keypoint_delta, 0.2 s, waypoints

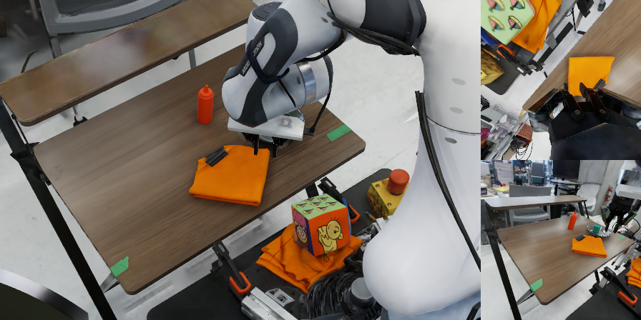R 50 980 819, 0 100 -1, -99 0 17, 34. Camera 1089, 0 78 63, 100 0 0

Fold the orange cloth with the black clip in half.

R502517506504501502496501505
